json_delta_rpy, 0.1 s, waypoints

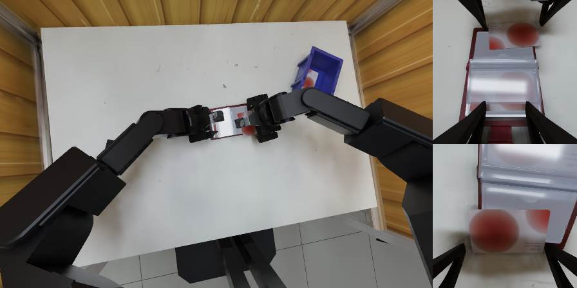R 406 -82 18, -2 9 -100, 99 16 -1, 97. L 412 63 20, 3 -72 -69, -100 -5 0, 48. Camera 320 148 612, 4 -15 -99, -12 -98 14

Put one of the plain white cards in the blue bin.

{"right": {"position": {"x": 1.9, "y": -5.1, "z": 3.1}, "rotation": {"roll": 0.8, "pitch": 0.4, "yaw": -0.7}, "grip": 0.98}, "left": {"position": {"x": 1.9, "y": 0.9, "z": -0.1}, "rotation": {"roll": 0.0, "pitch": -0.1, "yaw": 0.3}, "grip": 0.47}}
